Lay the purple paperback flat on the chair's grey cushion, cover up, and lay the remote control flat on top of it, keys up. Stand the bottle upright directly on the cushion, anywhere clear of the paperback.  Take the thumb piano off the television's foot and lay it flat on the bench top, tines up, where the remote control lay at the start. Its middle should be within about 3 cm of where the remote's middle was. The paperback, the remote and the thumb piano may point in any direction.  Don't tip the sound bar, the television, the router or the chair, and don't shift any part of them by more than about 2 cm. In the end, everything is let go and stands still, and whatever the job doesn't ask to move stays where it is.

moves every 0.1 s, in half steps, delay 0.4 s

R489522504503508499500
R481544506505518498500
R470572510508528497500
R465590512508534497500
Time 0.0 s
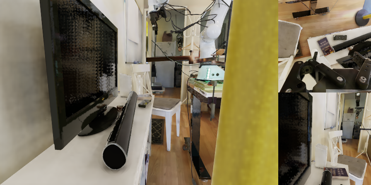C512 R533441581506596474468477408087e637368547

R471580508506530496500
R472580511506532496476
R470580510508534497476
R468584511508536497479
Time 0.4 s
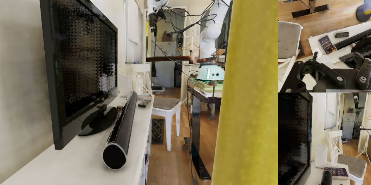C512 R529448582504597476459480411087e635368547

R466590510508538497490
R463592511508538497500
R463592511508538497500
R463592511508540497500
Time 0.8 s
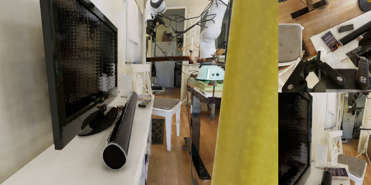C512 R524460584502598479445484418063e629368548

R463592511508540497500
R463592511508540497500
R463592511508538497500
R462592513508538497500
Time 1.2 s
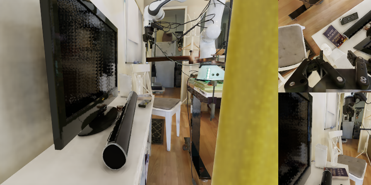C512 R518474586500599484431489429063e622368549

R462592513508538497500
R462592513508540497500
R461592512508540497500
R460590513508538497500
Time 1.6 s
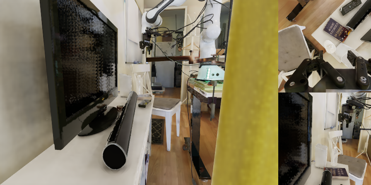C512 R513487588499599489419493442063e613370551

R458584513508536497500
R459574511508532497500
R462562510508528497500
R465550507506522496500
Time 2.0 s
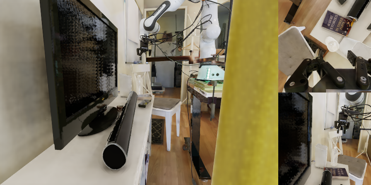C512 R508501590499600493409496459063e602373553

R475532505505516498500
R479524507505512498500
R481520506504512500500
R484518505504510500500
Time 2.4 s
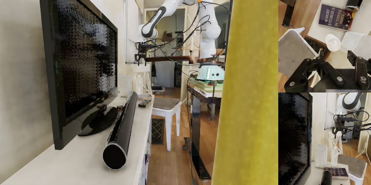C512 R504512592499600496404498472063e594377554

R486518506504510500500
R487518504504510497500
R487518504504508497500
R487518504504508497500
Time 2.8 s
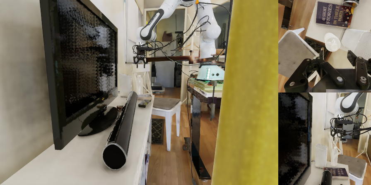C512 R502515593499600498403499478063e589380554

R487514504504506500500
R489510504504506500500
R494504504
R495500502
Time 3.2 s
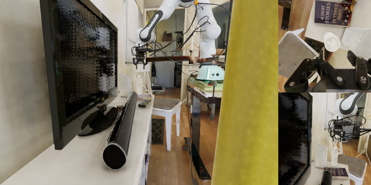C512 R501518593500600498402500481063e587381555

R496498503
R496498503
R496498503
hold
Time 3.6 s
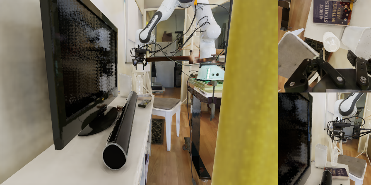C512 R500519593500600499401499483063e586382555

hold
hold
hold
hold
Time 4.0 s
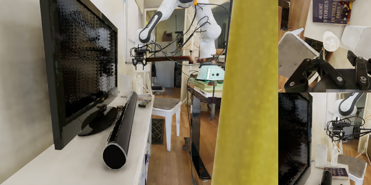C512 R499519593500600500401500484063e586382554

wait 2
R501516498
R501530498
R500546500
R501554498
R499544497
R497538496
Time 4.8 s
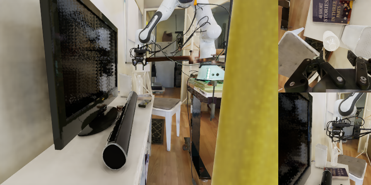C512 R499520593500600500401500484063e584383554

R495530493
R493526492
R493524492
R493518492
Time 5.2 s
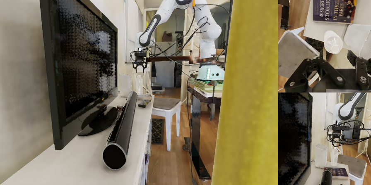C512 R500527594501600502401501484063e581385555

R493518492494500504500
R493518492494500504500
R495518493494500504500
R495516493494500504500
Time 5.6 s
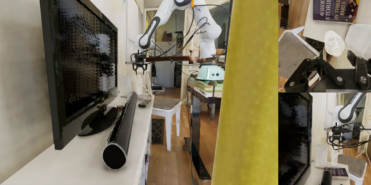C512 R500531594501600502401502483063e579387555

R495512493494500504500
R494506495494500504500
R496502496494500504460
R496500496494500504460
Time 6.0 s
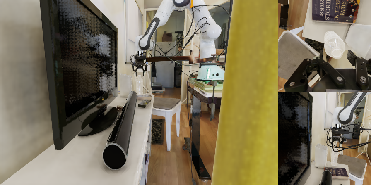C512 R500533594501600502401502484063e578388555

R497500496496498503460
R499500497497498501460
R501500498497498501460
R501500498500500500470
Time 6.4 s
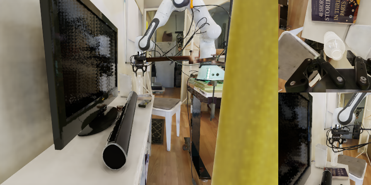C512 R500534594501600501401501484050e577389555

R501500498500500500474
R501500498500500500474
R501500498500500500474
hold
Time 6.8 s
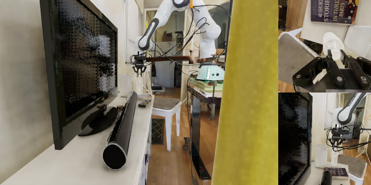C512 R499534594500600500401500483026e577389556

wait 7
R506486505
R510472512500502500490
R522464531500506500490
R535458551501508498490
R553464569499510497490
R564470579497510496490
R567478576497510496490
R566486573496510496490
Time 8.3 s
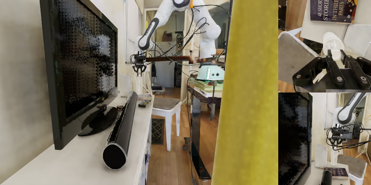C512 R499532597499600500401499485026e578388557

R565494571496512496490
R564498570496512496490
R552498553497508496490
R551502555497508496490
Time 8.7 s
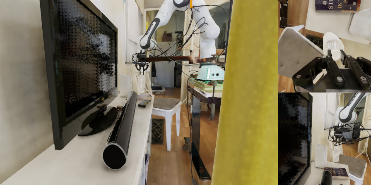C512 R507530610499600501400499491026e581387560

R551508559497508496490
R553514569497510496490
R545514558497508496490
R544518564497508496490
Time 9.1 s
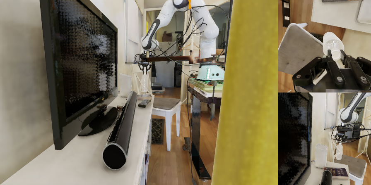C512 R514530620500600500400500496026e583387564

R539520569496510498490
R541524579498510499490
R533522568499508497490
R534524571499508497490
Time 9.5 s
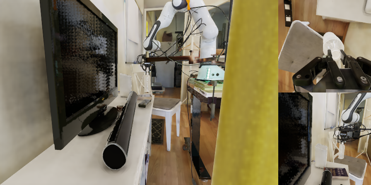C512 R522532628501600499400501501026e583388568

R533528572499508497490
R536530580499510497490
R530526569499508497490
R533526572499508497490
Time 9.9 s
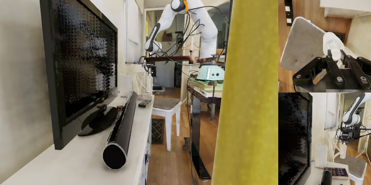C512 R528535638501600499400501507026e583390572

R534528575499508497490
R539530582498510499490
R532526570498508499490
R536526572496508498490
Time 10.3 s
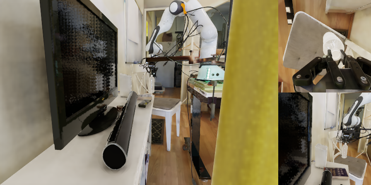C512 R534539647501600499401501512026e582394577

R535528573497508496490
R539530580497510496490
R532526565496508498490
R535528569496508498490
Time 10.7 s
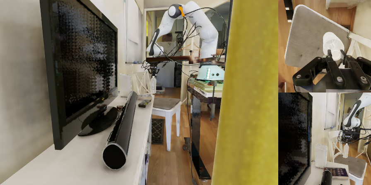C512 R540543657501600499401501517026e582398583

R536528572495508497490
R539530580495510497490
R531524567496508498490
R534528571496508498490
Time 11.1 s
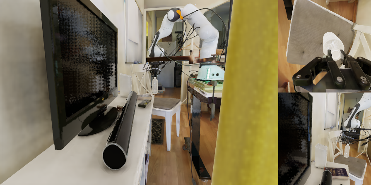C512 R546547667501600499402501522026e582403589

R536530572497508496490
R541534579496508496490
R533528563496506498490
R532536565496506498490
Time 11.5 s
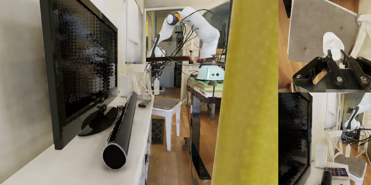C512 R552550677501600499404501527026e583408594

R531542563496506498490
R525542557496506498490
R522548549496504498490
R518548540496504498490
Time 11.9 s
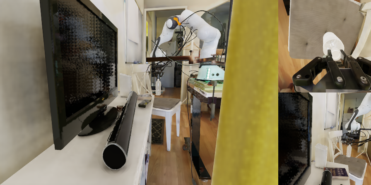C512 R558555686501600499405502531026e585415600

R513546533
R506534523
R501528516
R497524510
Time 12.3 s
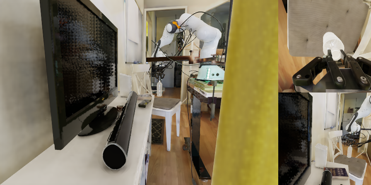C512 R562561693502600499406502534026e586422604

R497522505
R497522505
R498518504
R498518504
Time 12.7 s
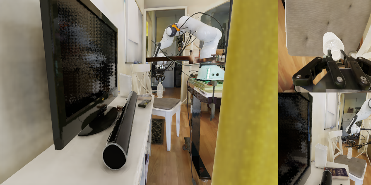C512 R563566695502600499406503535026e586427606

R498518504
R498516504
R499510506
R499506506
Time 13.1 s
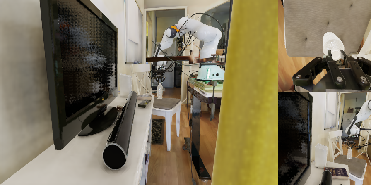C512 R563569695503600498406503535026e586430607

R499502506
R500502504
R498502504
hold
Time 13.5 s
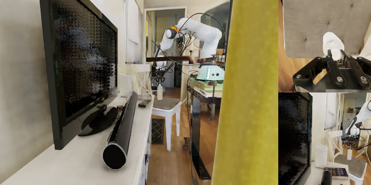C512 R563570695503600498406503535026e586431607

hold
hold
hold
hold
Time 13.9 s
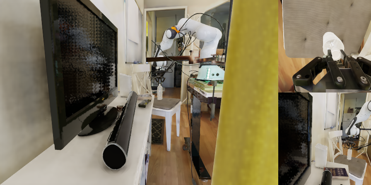C512 R563571696502600498406503535026e586432607

hold
hold
R501502498498500499534
R501502498498500499534
